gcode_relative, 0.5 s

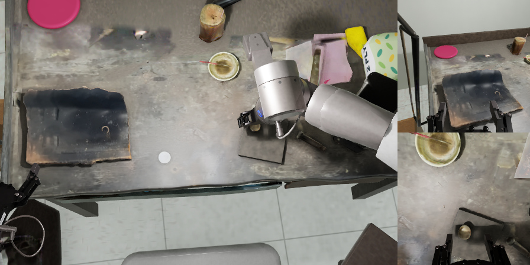R 445 -139 57, 10 1 -99, 9 -100 0, 52. L 359 333 152, 92 -26 -28, -26 -97 5, 70. Camera 162 6 1023, 27 -2 -96, -6 -100 0

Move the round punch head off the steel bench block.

T1 G91 G1 X2.8 Y4.7 Z-2.1 A0.1 B-0.4 C-2.1 S51.6
